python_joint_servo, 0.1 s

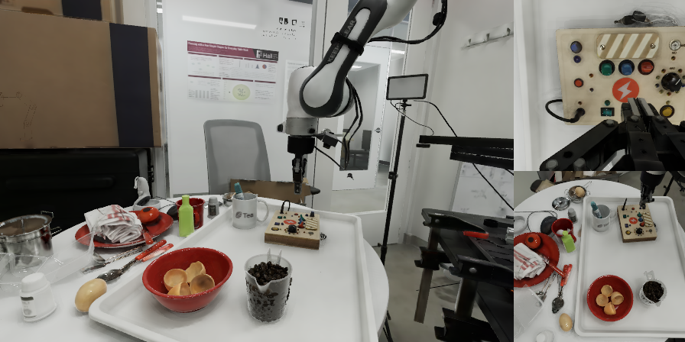R joints -34 31 10 -121 -16 153 -19, 526 -227 139, -1 -2 -100, -14 99 -2, 0. Camera 350 484 336, 39 -90 -19, -91 -41 2
arm.servo_j([-0.602, 0.550, 0.177, -2.119, -0.284, 2.670, -0.333])
arm.gripper.move(0.000)

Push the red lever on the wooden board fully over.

arm.servo_j([-0.636, 0.541, 0.212, -2.110, -0.246, 2.643, -0.376])
